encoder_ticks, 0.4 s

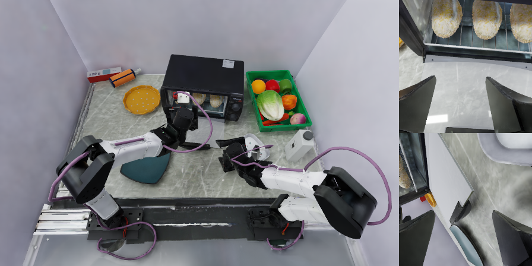R joints 44 73 22 8 25 109, 265 -106 71, 77 15 -61, -59 -18 -79, 81. L joints -45 96 56 14 -38 -19, 387 50 152, 93 -8 -35, -7 -100 5, 71. Camera -120 11 855, 51 -3 -86, -2 -100 2
2552,2880,2299,2140,2336,3286,81,1531,3140,2685,2208,1621,1829,71

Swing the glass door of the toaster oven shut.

2458,3009,2382,2195,2235,3237,82,1689,2920,2550,2031,1748,1867,72
